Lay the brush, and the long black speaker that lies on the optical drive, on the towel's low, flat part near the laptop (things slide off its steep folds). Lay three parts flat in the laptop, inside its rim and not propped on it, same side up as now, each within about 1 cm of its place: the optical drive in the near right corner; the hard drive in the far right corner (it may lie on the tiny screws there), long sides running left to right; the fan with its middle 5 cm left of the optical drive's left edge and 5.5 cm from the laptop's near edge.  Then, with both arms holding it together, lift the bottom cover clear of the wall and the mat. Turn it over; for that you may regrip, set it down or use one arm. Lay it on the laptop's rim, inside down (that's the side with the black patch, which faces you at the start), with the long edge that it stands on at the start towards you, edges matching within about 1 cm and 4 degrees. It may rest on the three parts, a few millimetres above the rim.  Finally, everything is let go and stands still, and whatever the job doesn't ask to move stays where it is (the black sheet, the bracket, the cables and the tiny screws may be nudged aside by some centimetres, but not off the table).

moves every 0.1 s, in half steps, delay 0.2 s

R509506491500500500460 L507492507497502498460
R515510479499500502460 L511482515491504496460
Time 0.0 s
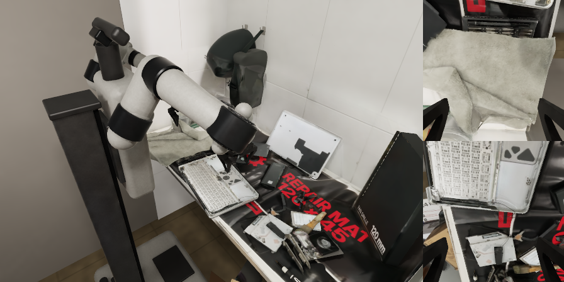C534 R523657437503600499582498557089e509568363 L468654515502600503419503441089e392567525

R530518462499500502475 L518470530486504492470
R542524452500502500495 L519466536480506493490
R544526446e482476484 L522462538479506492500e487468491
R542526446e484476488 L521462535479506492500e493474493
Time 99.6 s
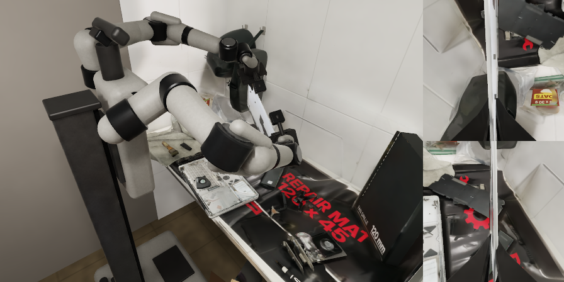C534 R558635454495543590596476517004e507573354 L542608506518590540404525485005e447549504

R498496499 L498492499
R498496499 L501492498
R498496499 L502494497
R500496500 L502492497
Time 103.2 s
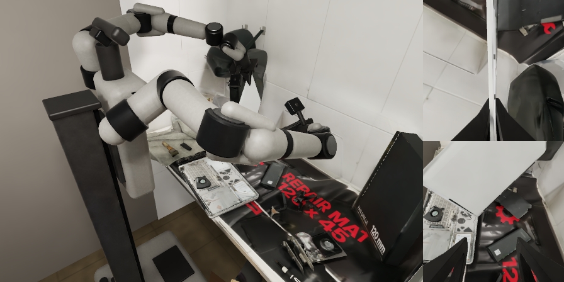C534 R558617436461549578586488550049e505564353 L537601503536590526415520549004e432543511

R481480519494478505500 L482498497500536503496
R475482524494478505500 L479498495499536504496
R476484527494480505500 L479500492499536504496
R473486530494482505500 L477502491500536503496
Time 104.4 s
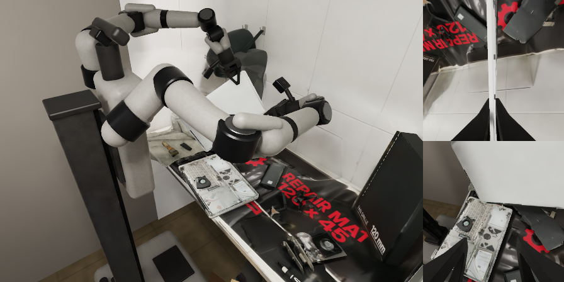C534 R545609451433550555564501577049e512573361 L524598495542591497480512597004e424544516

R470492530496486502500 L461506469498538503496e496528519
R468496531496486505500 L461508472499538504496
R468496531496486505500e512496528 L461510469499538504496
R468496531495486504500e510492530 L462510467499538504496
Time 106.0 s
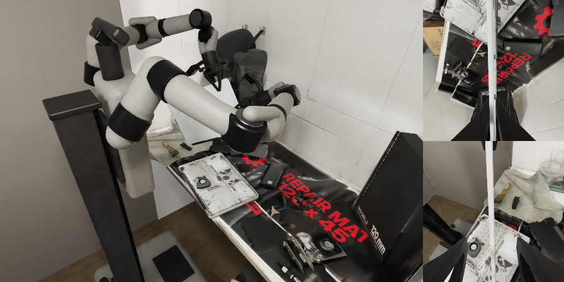C534 R522612471421549537547509588049e517575373 L506599479530592473547510588004e424557523

R488508506
R486510505 Le488472489
R489510505 Le487468488
R489508505 L499494502
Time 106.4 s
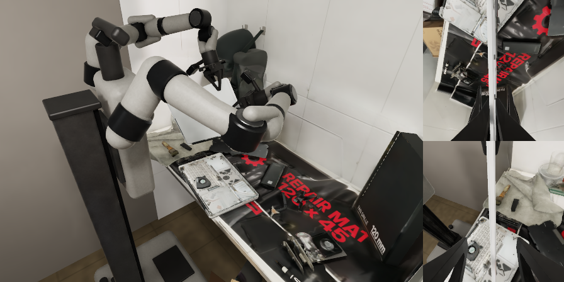C534 R519612472422549538547508588049e517575373 L507598479530592474547510588004e424556523

R492508504e501490506
R492508504e501490506
R496502505
R498496506 Le493484493
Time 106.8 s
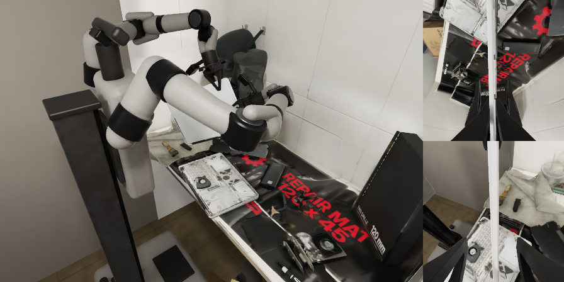C534 R517615472421550537547509588049e517574373 L507598480530592474547510588004e423552522

R499498504 Le495486494
R500496503
R499496502
hold
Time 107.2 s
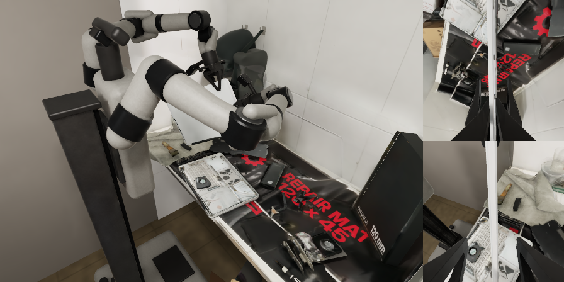C534 R517616472422550537547509588049e517574373 L506598480530592474547510588004e422551521

hold
hold
hold
hold
hold
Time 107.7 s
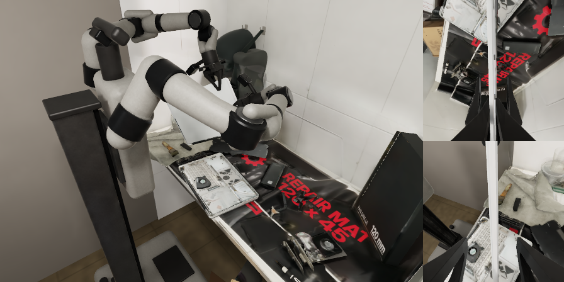C534 R517615473422550537547509588049e517574373 L507598480530592474547510588004e422550521

hold
hold
R500500500500500500460
R500500500500500500460
R500500500500500500465
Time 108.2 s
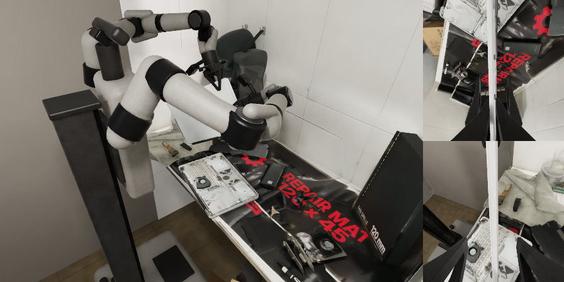C534 R517615473422550537547509588042e517574373 L507598480530592474547510588004e422550521

R502500501500500500485
hold
hold
hold
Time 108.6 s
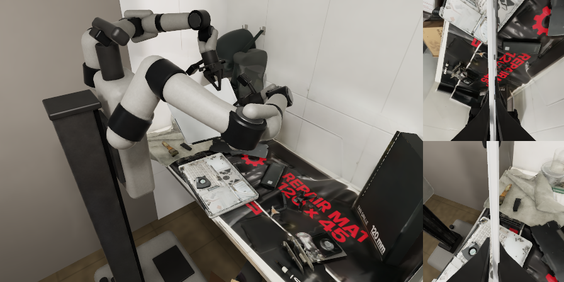C534 R517615473422550537547509588004e517574373 L507598480530592474547510588004e422550521

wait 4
L500502500500500500540
L500502500500500500540
L500502500500500500536
L500502500500500500516
L500502500500500500505
hold
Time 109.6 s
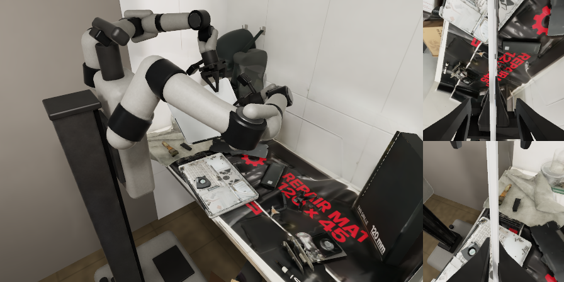C534 R517615473422550537547509588004e517574373 L507598480530592474547510588047e422550521

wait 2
L494482505
L489464509
L481446523502494501500
L475438531502486504500
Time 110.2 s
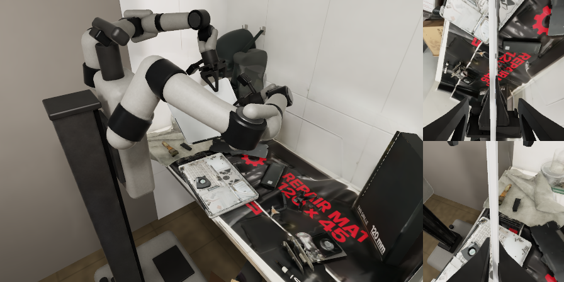C534 R517615473422550537547509588004e517574373 L506597480530592473547510588049e421549520

L482458524502490504500
L490486525503482507500
L490508527501470513500
R501506496496504505496 L496506532503464512500
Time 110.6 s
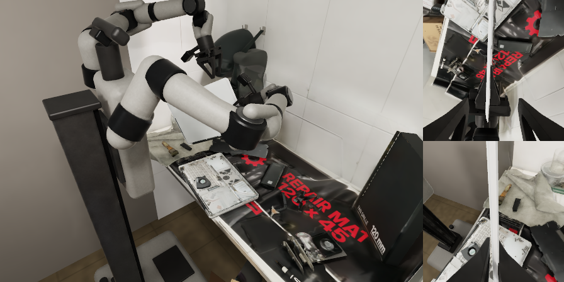C534 R517615473422550537547509588004e517574373 L502587485530592476539511591049e416543518

R501512488493508510496 L500498530506464509500e490442449
R504522478487516515496 L500504527506464509500e495450449
R508530471481522519496 L500504524506466509500
R505534469482524521496 L501502526503466510500
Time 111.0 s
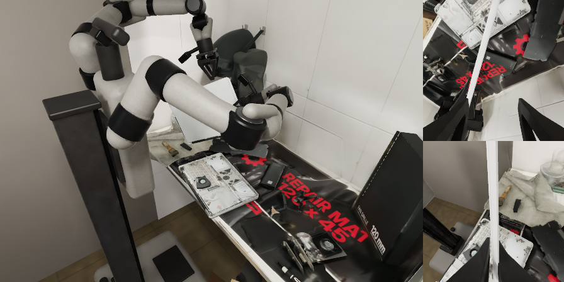C534 R517615472421548539550513586004e516574372 L501591491525595483513514598049e414534510

R501532471482522521496 L498508526503466512500
R501530471482522521496 L498510526505466511500
R501530471482522521496 L501508523503466510500
R500530470482522521496 L498508523502466511500
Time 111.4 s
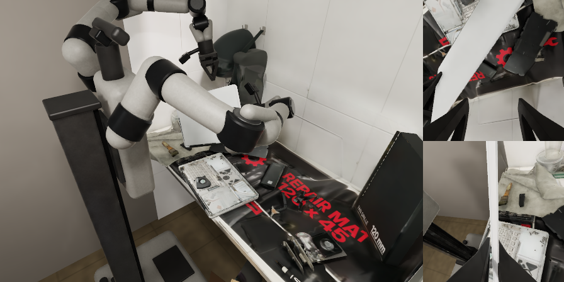C534 R519621466421542546560531574004e514572368 L500594497520597490486513598049e415528502

R498530469482522521496 L498510523501466513500
R498530469482522521496 L498512520499466512500
R498530469480522520496 L496514519499466512500
R495532469480522520496 L493514517496466512500
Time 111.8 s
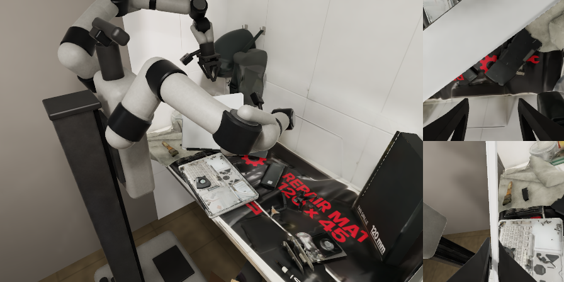C534 R520626461423536553564548559004e512571364 L499597502513599493460512591049e418525497

R494532471482522521496 L493514517495466511500
R492536470482522521496 L491516516495466511500
R492538470482522521496 L489518515492466511500
R492538470482522521496 L489516512490468510500
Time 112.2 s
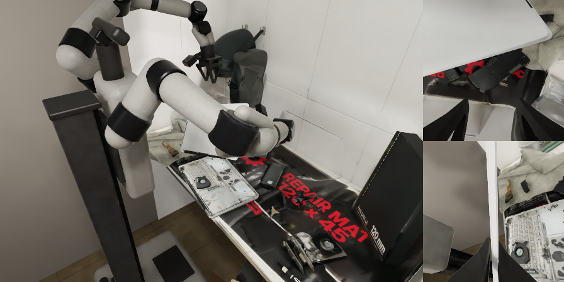C534 R520632455428533561564564542004e510569361 L497600505507599491437511577049e420524494

R491538471482522521496 L489518512490468510500
R492542470481522523496 L487522511489466509500
R492542470481522523496 L484522508486466509500e478514531
R491544471482522521496 L479526505483468510500e471518536
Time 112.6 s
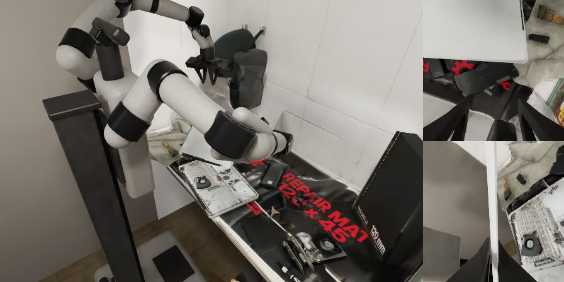C534 R518639450433530568559577523004e508569359 L496603508503599485420512559049e420525494

R491546471482522521496 L478526506480466508500
R491546471481522523496 L479526505481466506500
R490546473481522523496 L480526500481468506500
R490546473482522521496 L481524499479468505500
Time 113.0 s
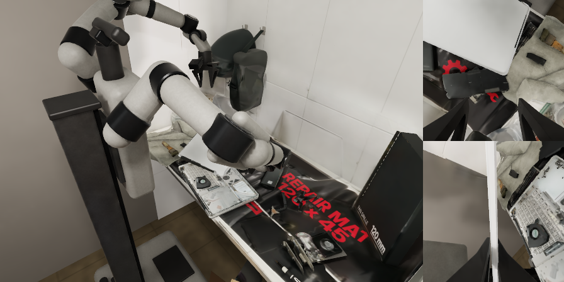C534 R517647445440529575548587504004e507570358 L493608509503597475408513536049e416528499

R487546473482522521496 L478524499478468506500e464520529
R487544473481520523496 L477526498478468506500e459522532
R488542476481520523496 L477526498478468504500
R489542477482522521496 L480526498478468504500
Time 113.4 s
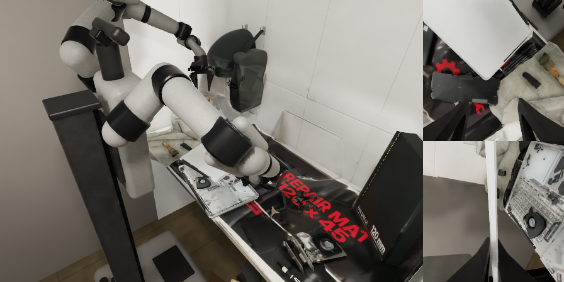C534 R516655440448531580534593486004e507572357 L489613509508592462401513512049e411530503

R486542478482522521496 L482524497479468502500
R486528485489512515496 L482524497479468502500
R491510491496502505496 L482524497478468504500e459524522
R492502497 L484522495479470502500e459526522
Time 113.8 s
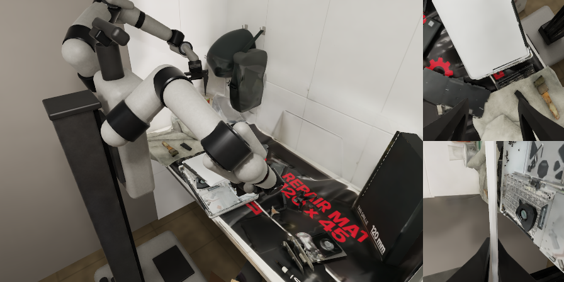C534 R515663436456534583518594471004e506574357 L485618508515586452401510487049e405533506

R494500498 L482522497482476501500
R494500498 L487518501486480502500
R494500498 L494510498492488501500
R496500499 L495506496493490500500
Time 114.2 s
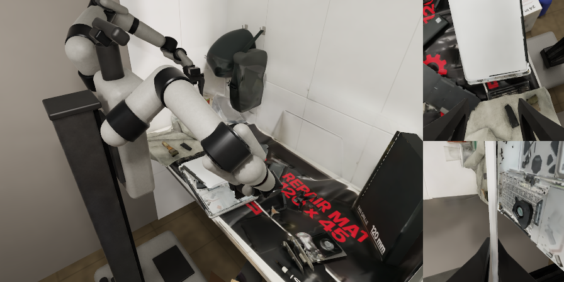C534 R515664436457535583517594469004e506575356 L482622508524580445406505467049e399536509

L494508498493488500500e479514509
L491512499492486501500e477516511
L493512500490488500500
L494510501490488500500
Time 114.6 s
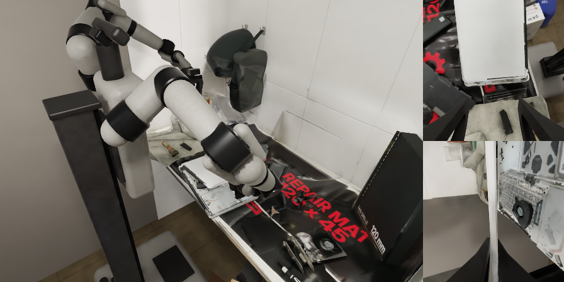C534 R515664436457535583517594469004e506575356 L481623508528577443409503460049e396538510

L497506498493490500500
L497504498
hold
hold
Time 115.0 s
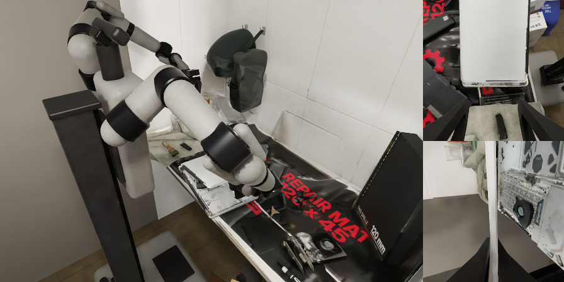C534 R515664436457535583516594470004e506575356 L480625508531575441411501454049e394539510

hold
R498502503
R497506508499500502496
R496512509498502503496
R496516509
R499516509
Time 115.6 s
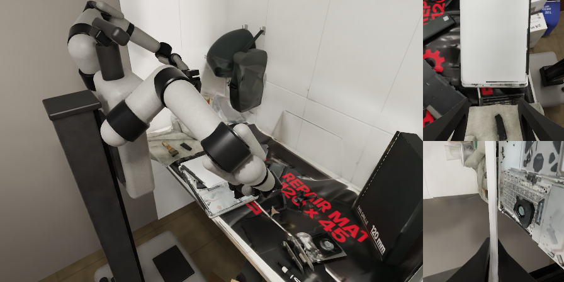C534 R514664436456534583516594470004e506575357 L480625508532574441412501453049e394539511

R501514506499502502496
R503514502
R504516501
R504516501
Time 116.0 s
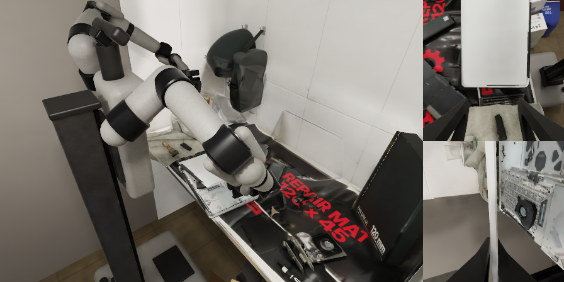C534 R513666438456533583514594470004e507577357 L480625508532574441412500453049e394539511

R503514502
R503510502
R505506504
R506506502
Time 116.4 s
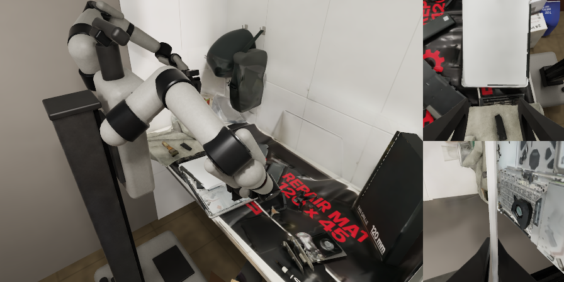C534 R512668437456533583513594469004e507579358 L480625508532574441412500453049e394539511

R506506502
R506506502
R506504502
R504504501
R504502501
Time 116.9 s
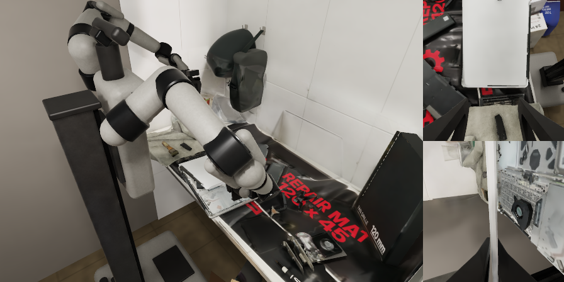C534 R512668437456533583513594469004e507579358 L480625508532574441412500453049e394539511

hold
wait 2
R504506498498500499540
R505510496497500498540
R502514497495500496540
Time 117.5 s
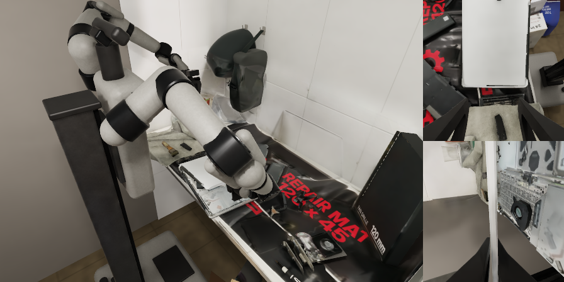C534 R513668438456533583513594469009e507579358 L480625508532574441412500453049e394539511

R501516496492500497540
R498514496491500496540
R497512498491500496527
R496512502491500496511
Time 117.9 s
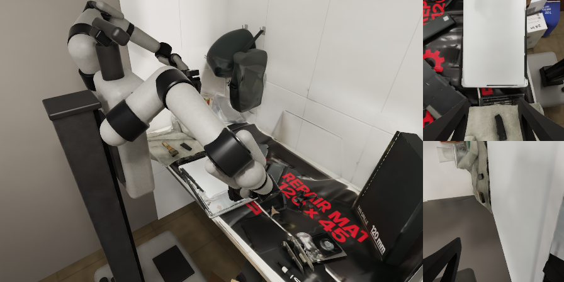C534 R514671438457537582516593466070e508580358 L480625508532574441412500453049e394539511

R495514504490500497500
R495518504486500495500
R495520504485500494500
R494522501486500495500
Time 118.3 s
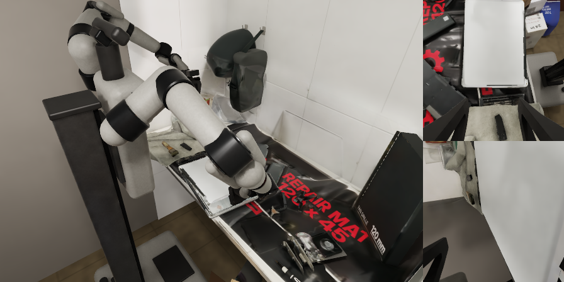C534 R514674438459545579519589459089e508580359 L480625508532574441412500453049e394539511

R496524499489500495500
R497522498489500495500
R499520494490500497500
R499514492494500498500
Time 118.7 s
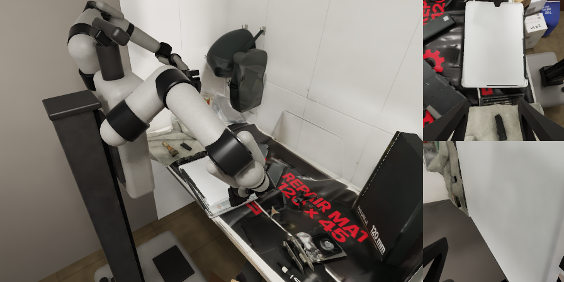C534 R514679438461554575524584452089e508581359 L480625508532574441412500453049e394539511

R499510487
R501508486
R503508485
R503504485
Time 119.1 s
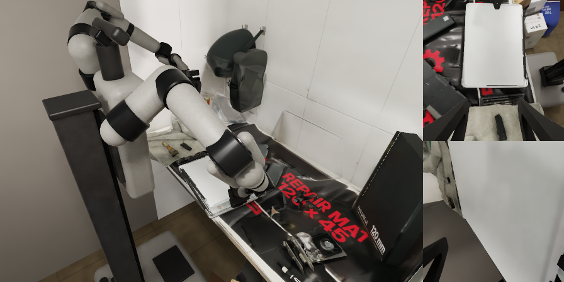C534 R515681437462557573525582449089e509582360 L480625508532574441412500453049e394539511

R503502482
R503502475
R507502466
R510502463
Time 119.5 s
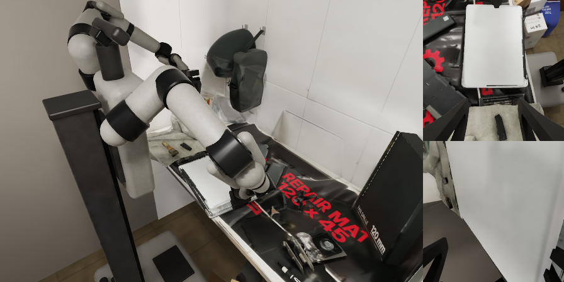C534 R516681436463557573526582449089e508581360 L480625508532574441412500453049e394539511

R510502465
R510500465
R511498464
R512464459
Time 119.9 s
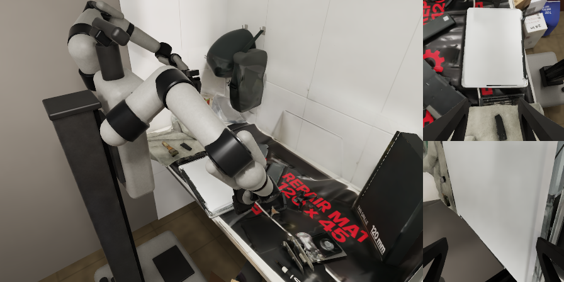C534 R518681430463557573526582449089e508580359 L480625508532574441412500453049e394539511

R513430458
R517410460
R519406464
R515406466
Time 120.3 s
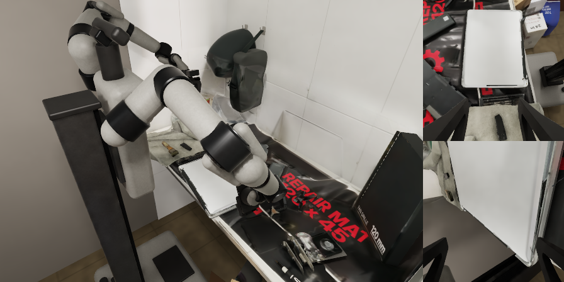C534 R521673423462557573525582449089e505573356 L480625508532574441412500453049e394539511

R515406466
R506444477
R503480490
R494498498
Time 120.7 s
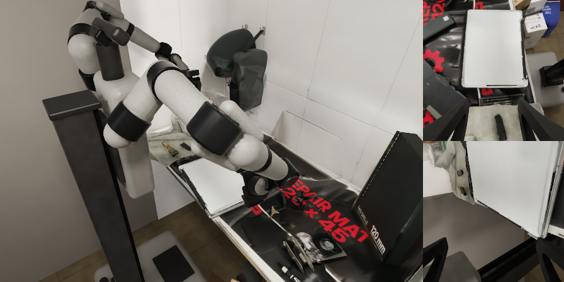C534 R525656417462558572526582448089e500561353 L480625508532574441412500453049e394539511

R494500498
R491500499
R494500498
hold
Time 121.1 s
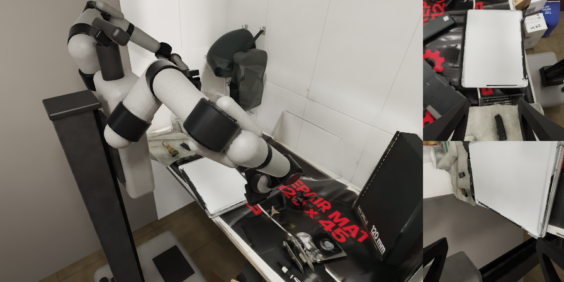C534 R526654417463558573526581448089e499560352 L480625508532574441412500453049e394539511

hold
hold
hold
hold
